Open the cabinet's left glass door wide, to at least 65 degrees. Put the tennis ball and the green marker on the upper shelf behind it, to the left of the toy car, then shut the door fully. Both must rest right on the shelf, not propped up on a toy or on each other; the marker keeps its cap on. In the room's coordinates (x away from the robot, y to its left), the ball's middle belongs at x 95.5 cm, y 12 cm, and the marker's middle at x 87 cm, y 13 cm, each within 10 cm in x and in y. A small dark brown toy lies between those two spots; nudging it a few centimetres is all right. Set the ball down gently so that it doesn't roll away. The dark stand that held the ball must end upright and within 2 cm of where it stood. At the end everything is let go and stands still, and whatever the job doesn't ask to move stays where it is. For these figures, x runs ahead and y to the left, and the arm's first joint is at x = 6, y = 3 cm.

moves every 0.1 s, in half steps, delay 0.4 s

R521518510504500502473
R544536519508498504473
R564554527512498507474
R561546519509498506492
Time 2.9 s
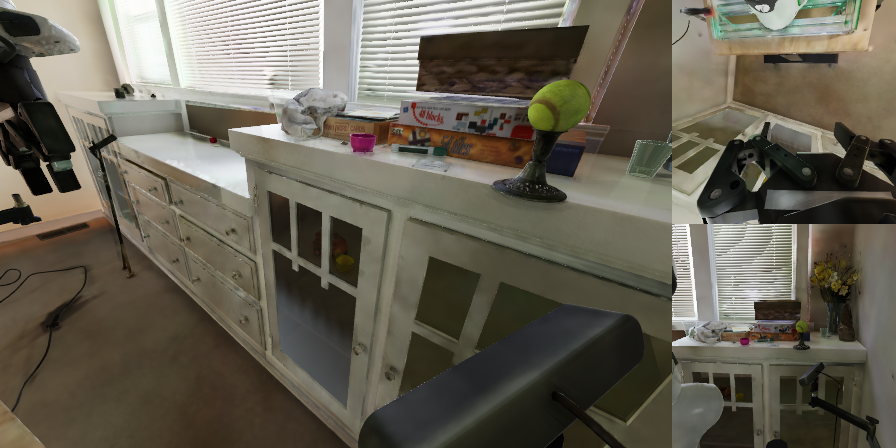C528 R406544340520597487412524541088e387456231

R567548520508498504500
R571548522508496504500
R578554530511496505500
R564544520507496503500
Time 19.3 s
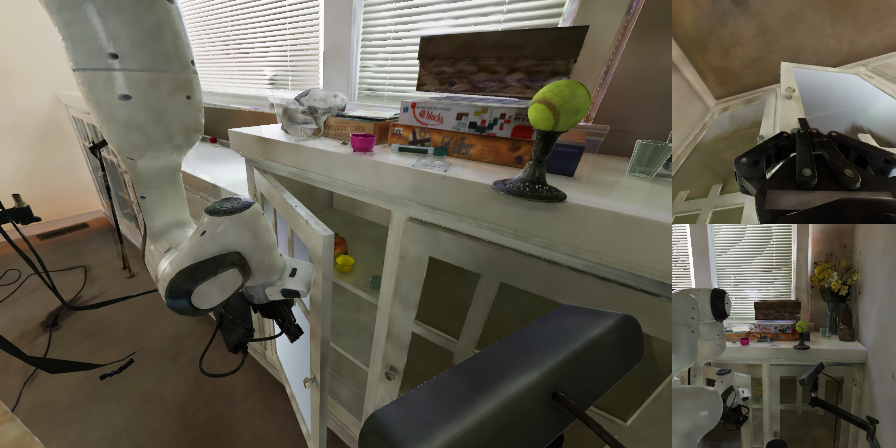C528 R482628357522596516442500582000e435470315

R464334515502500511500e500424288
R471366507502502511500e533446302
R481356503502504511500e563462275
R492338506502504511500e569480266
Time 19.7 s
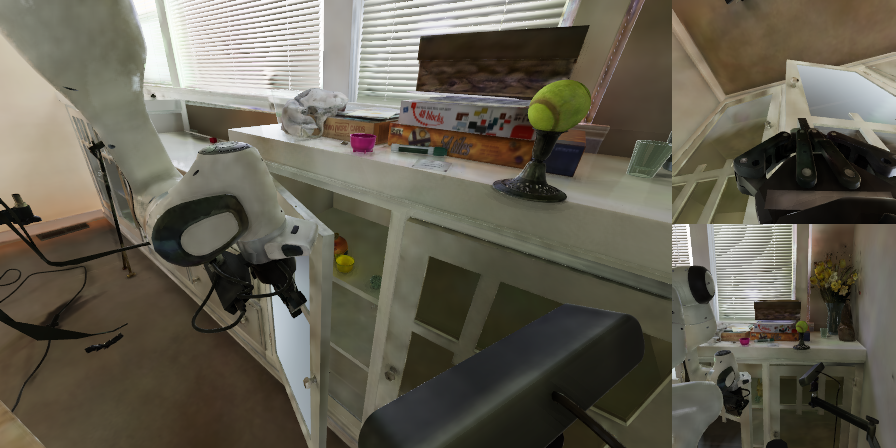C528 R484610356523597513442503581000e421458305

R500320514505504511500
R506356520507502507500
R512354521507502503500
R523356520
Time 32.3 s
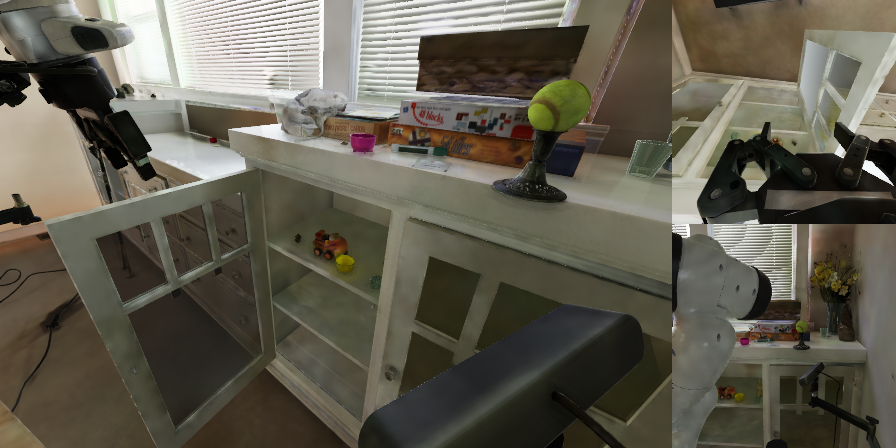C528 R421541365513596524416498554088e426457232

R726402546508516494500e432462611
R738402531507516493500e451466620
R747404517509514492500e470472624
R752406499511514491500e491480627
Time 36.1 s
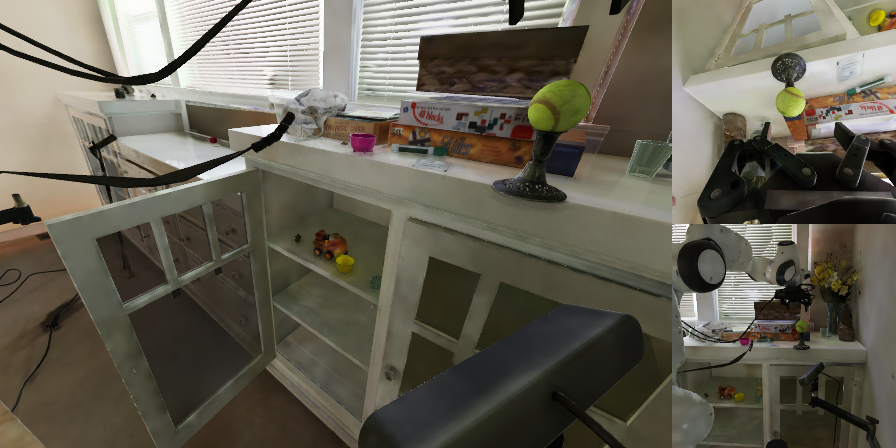C528 R562489345546581536439500579088e423449274

R542570523
R539564526
R536554529
R533546528
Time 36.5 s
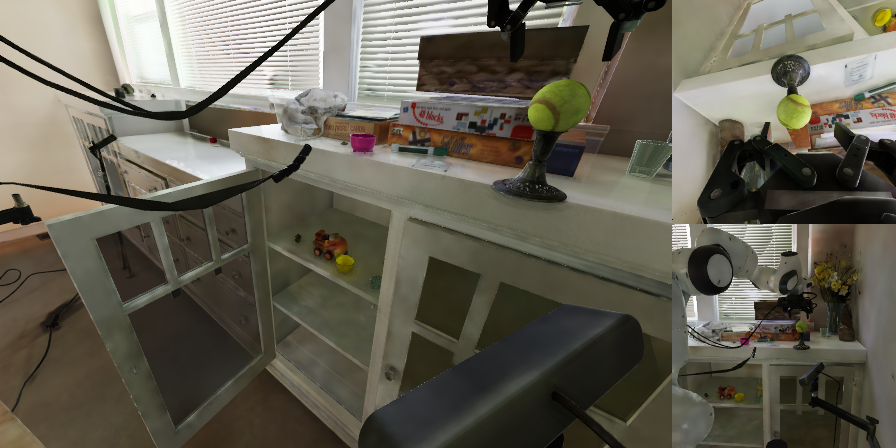C528 R567499347545582536439499579088e428450276

R527528523
R519512518
R514502514
R511496512
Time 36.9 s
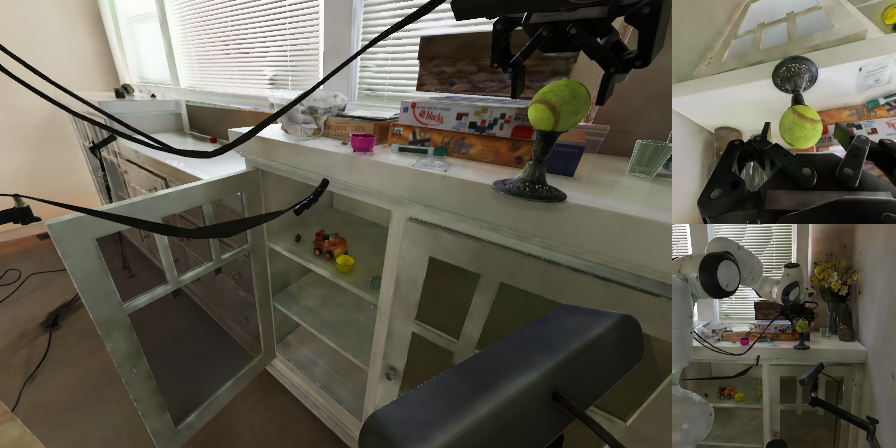C528 R572509349545582536439499579088e433453279

R508496512
R508498512
R507500510501500497460
R506502508499500498460
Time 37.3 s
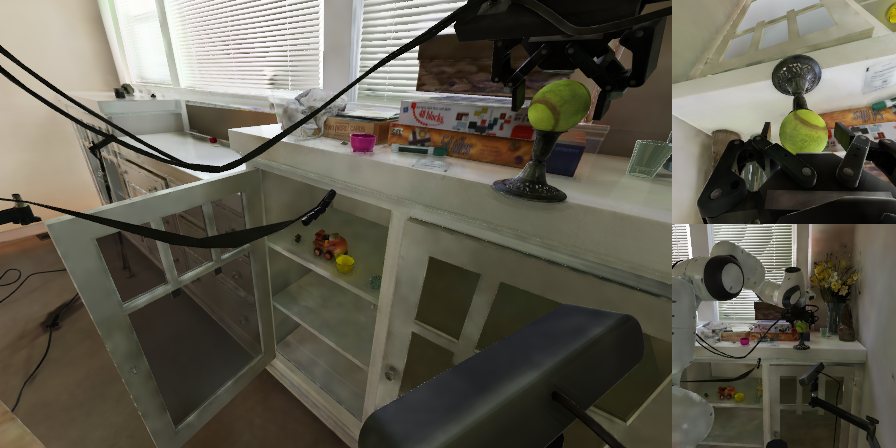C528 R573512350545582536439499579088e436454280

R503502505499500498460
R502502503499500498460
R500502500499500498460
R499502498500500500460
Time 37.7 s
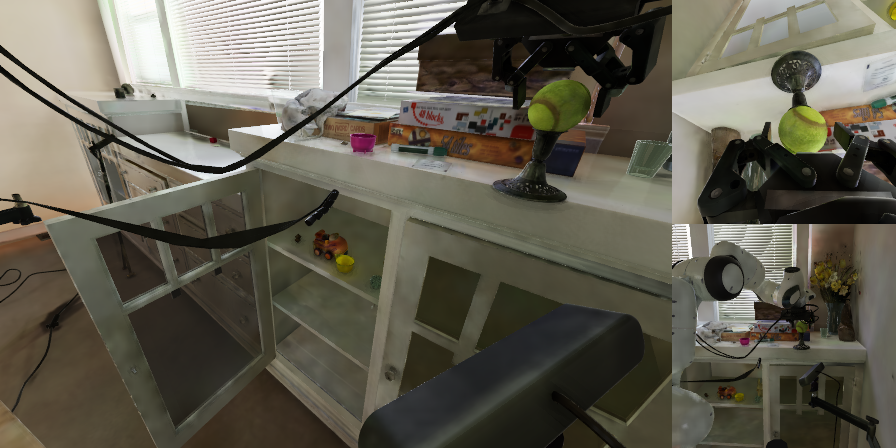C528 R574511351546581536439499579079e436454280

R499502498498500501460
hold
hold
hold
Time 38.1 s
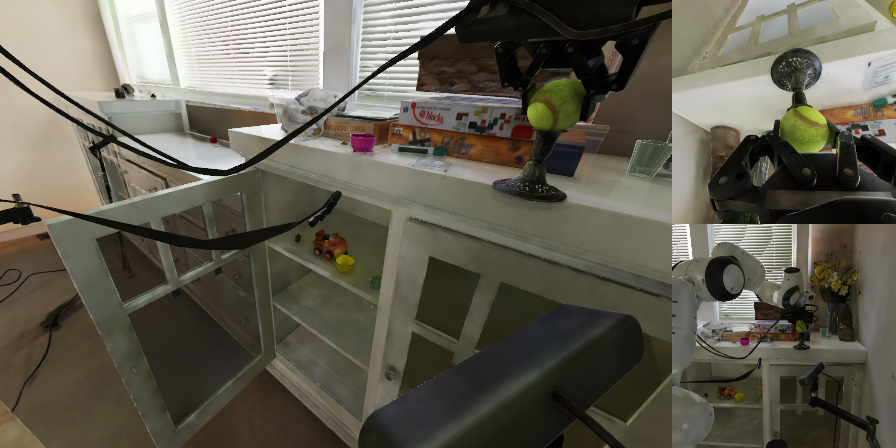C528 R575511352547581536439500579064e436454281

hold
R500454500
R504406502
R503408501
R505430497
R504466492
R503492491
R502498492497506499490
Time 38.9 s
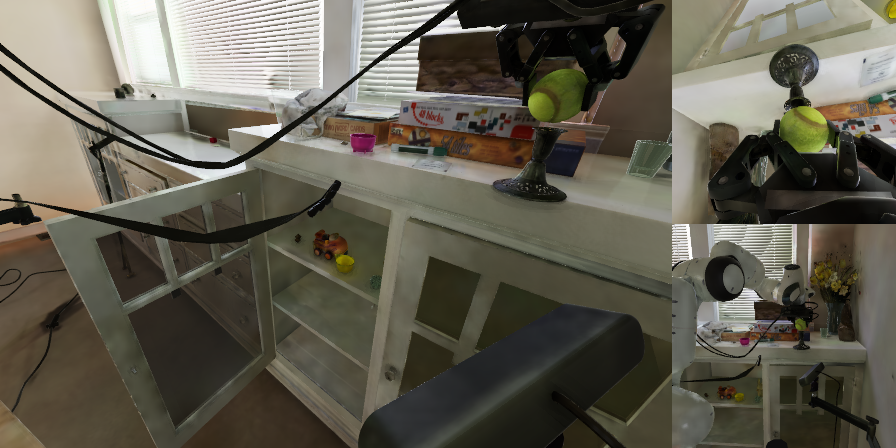C528 R574508353546581537438499579064e436454281

R502498492497506499490
R500496493
R499494496
R499494496
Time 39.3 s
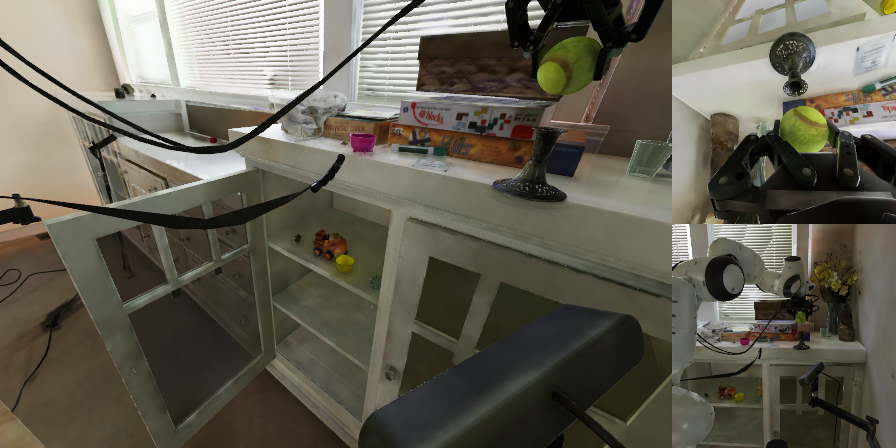C528 R575500353546581538437499578064e437454281

R498494497
R499496498
R497498499
R497498499
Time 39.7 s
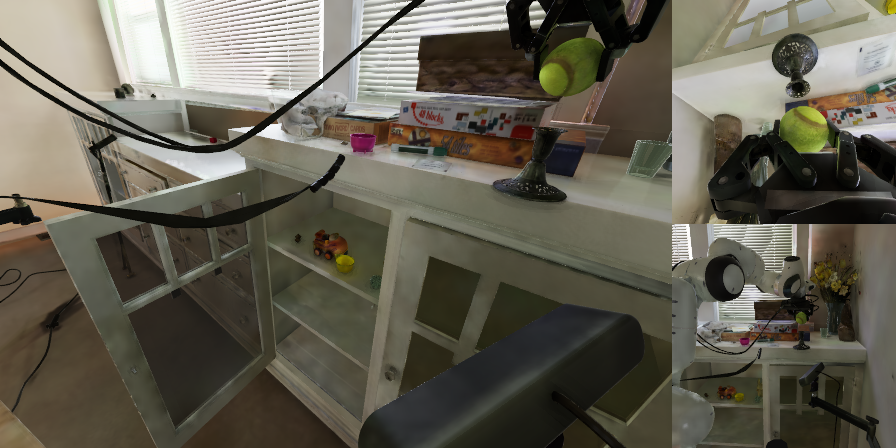C528 R575500353547581536439500579064e437454281

R497498499
R497498499
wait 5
R470506508498496501490
R441514520498494504490
R416520530496492505490
R419522523496494505490
R411524521496494505490
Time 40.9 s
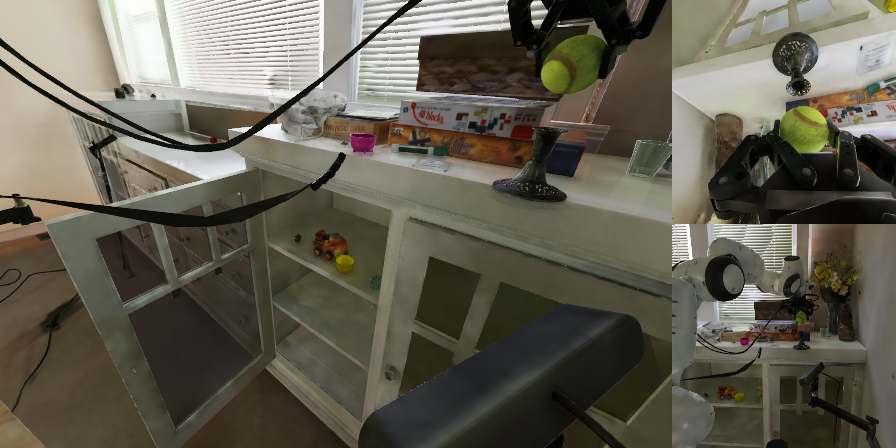C528 R575499353547581536439500579064e436454281

R407526519496492505490
R399528522494492506490
R416524518496494505490
R412524520496494505490
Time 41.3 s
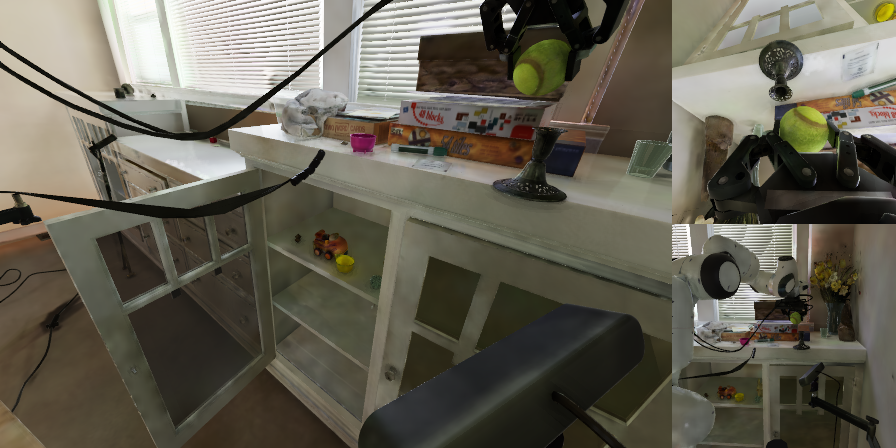C528 R568501357545582536437501577064e433452280

R410526520496492505490
R403528524496492505490
R417524517495494503490
R414524519495494503490
